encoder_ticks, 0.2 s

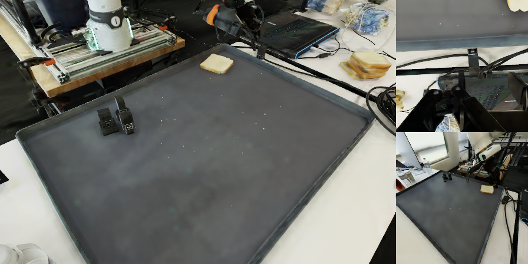R joints 30 9 -1 -140 70 147 -121, 426 307 117, 1 57 -82, -100 4 2, 56. Camera 893 -380 466, -50 48 -72, 67 74 3
2387,2146,2031,455,2850,3726,671,56

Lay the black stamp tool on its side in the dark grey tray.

2389,2190,2033,497,2829,3714,656,56
